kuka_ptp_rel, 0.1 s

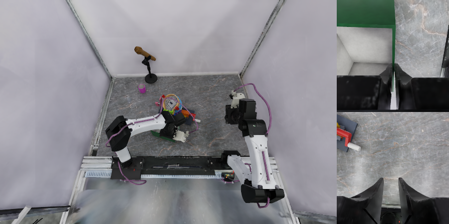R joints 0 46 59 -57 -3 -3, 213 -296 238, 71 5 -70, 8 -100 1, 27. L joints -60 99 70 -62 -1 48, 162 74 85, 0 1 -100, -95 32 0, 3. Camera -173 0 971, 50 5 -87, 1 -100 -5

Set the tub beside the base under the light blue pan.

R: GRIP(27.0)
L: PTP_REL {A1 0.20, A2 0.23, A3 -0.15, A4 0.03, A5 0.11, A6 0.31}
L: GRIP(0.0)
